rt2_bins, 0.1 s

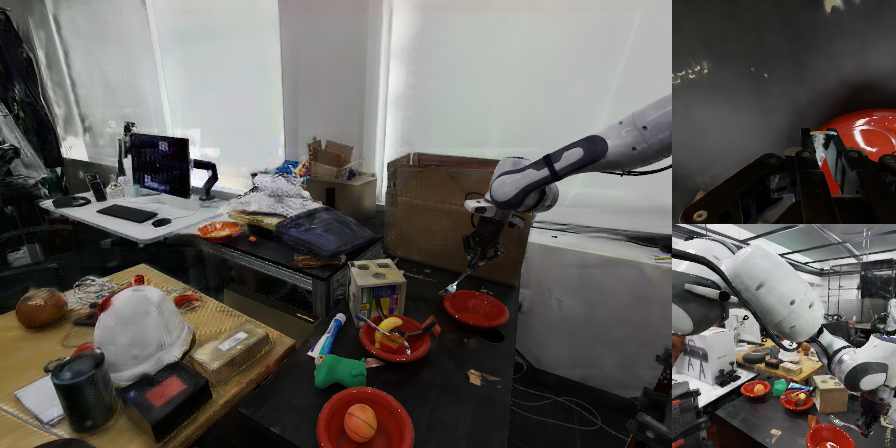R 653 -345 123, 14 12 -98, -99 2 -14, 15. Camera 244 584 604, 71 -61 -35, -65 -76 1

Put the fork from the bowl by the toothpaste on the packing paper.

0 128 127 127 131 127 114 255
